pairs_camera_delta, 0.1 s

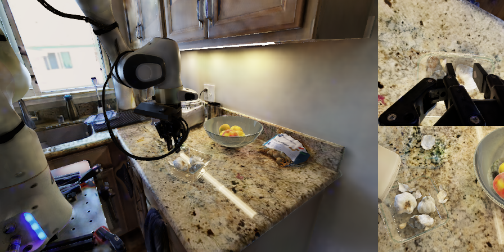R -52 75 652, 6 92 38, -83 -17 53, 30. Camera 464, -5 -93 -37

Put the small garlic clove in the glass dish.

done
